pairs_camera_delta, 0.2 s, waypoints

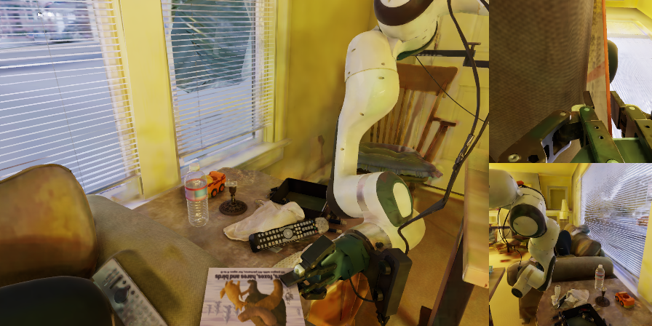R 75 207 520, -86 20 -47, 2 -91 -42, 22. Camera 544, -1 -91 -40

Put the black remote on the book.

position x=+1 y=-3 z=+1 rotation rx=+0.2 ry=-0.1 rz=-0.1 grip=-1
